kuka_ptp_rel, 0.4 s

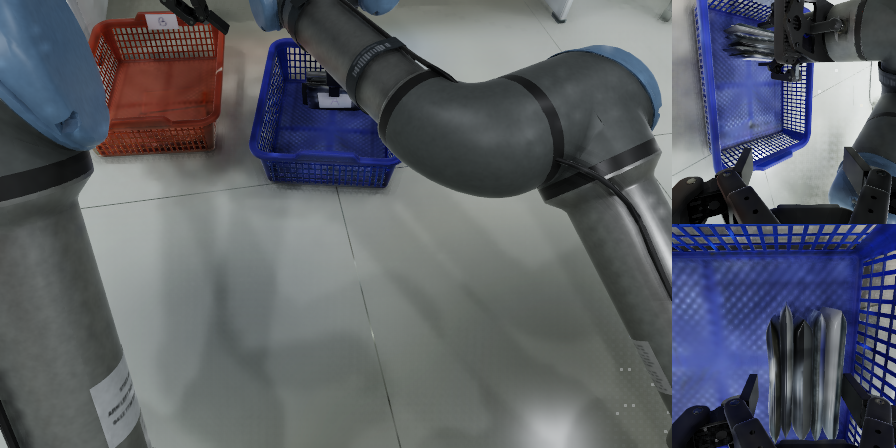R joints -62 -153 -33 -84 90 -59, 837 -23 57, 2 0 -100, 100 -7 2, 71. L joints -79 -123 -62 -98 47 18, 718 123 276, -4 -71 -71, -3 -70 71, 78. Camera 0 -3 703, 60 -2 -80, -1 -100 2

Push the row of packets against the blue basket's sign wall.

R: PTP_REL {A1 0.06, A2 1.35, A3 0.10, A4 -0.97, A5 0.10, A6 4.53}
R: GRIP(70.4)
L: GRIP(78.4)
